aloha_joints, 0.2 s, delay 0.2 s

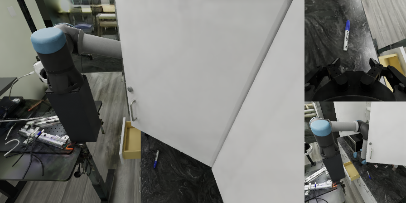R joints -176 15 82 -177 -113 108, 416 68 60, -13 -41 -90, -98 22 4, 85. Camera 356 -639 1037, 5 77 -64, 100 -7 0
[-3.068, 0.260, 1.437, -3.097, -1.981, 1.889, 1.00]

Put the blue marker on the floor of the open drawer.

[-3.217, 0.258, 1.439, -3.173, -2.000, 1.796, 1.00]
